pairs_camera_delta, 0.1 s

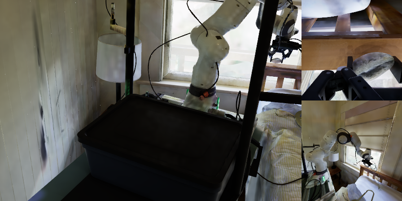R 730 -232 2053, 2 74 67, -97 -14 18, 58. Camera 859, 3 -89 -46

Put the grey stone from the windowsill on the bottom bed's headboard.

position x=+3 y=+6 z=+4 rotation rx=-1.4 ry=-0.2 rz=-0.7 grip=-40
